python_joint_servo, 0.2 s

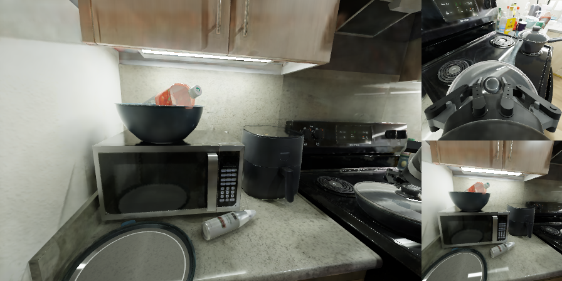R joints -235 -83 146 -205 -101 9, 348 -343 178, 29 -74 -61, -93 -36 0, 43. Camera 178 456 417, 88 -43 -22, -43 -90 3
arm.servo_j([-4.101, -1.457, 2.553, -3.576, -1.758, 0.149])
arm.gripper.move(0.043)

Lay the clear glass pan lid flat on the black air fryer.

arm.servo_j([-4.091, -1.618, 2.504, -3.369, -1.763, 0.153])
arm.gripper.move(0.003)
